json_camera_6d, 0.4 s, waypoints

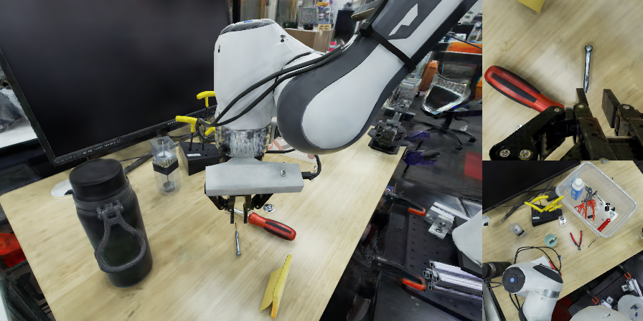R -5 115 481, -3 83 55, -100 2 -9, 22. Camera 434, 5 -83 -55
{"arm": {"position": [-0.005, 0.115, 0.481], "rotation": [0.084, 0.554, -0.829, -0.996, 0.018, -0.090], "gripper": 0.022}}

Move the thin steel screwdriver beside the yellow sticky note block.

{"arm": {"position": [-0.006, 0.169, 0.501], "rotation": [0.086, 0.555, -0.827, -0.995, 0.012, -0.096], "gripper": 0.023}}
